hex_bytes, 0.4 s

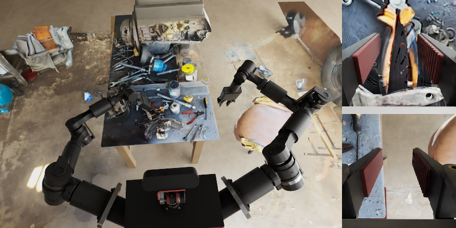R 312 1141 728, 0 98 21, 100 -1 7, 39. L -130 1242 750, 42 90 15, 33 0 -94, 47. Camera 1271, -2 87 50, 100 2 0

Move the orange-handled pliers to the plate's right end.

80080080080080080087195580A70A8429D87A6FC4
